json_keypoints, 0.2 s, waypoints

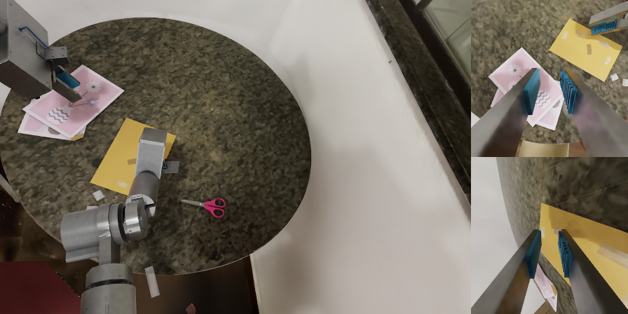R 586 36 43, 59 47 -65, -50 -42 -76, 22. L 525 215 120, 43 -27 -86, -53 -85 0, 26. Camera 313 -204 666, 54 14 -83, 62 -74 28
{"right": {"points": [514.4, -20.5, 121.1, 596.3, 44.5, 58.6, 575.2, 27.2, 26.9]}, "left": {"points": [473.2, 248.3, 222.7, 513.2, 196.2, 119.7, 537.2, 234.8, 119.6]}}

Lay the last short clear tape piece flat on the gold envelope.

{"right": {"points": [494.4, -40.4, 123.7, 576.5, 25.0, 61.9, 555.4, 7.8, 29.9]}, "left": {"points": [473.3, 248.3, 222.8, 513.1, 196.0, 119.8, 537.4, 235.0, 119.6]}}
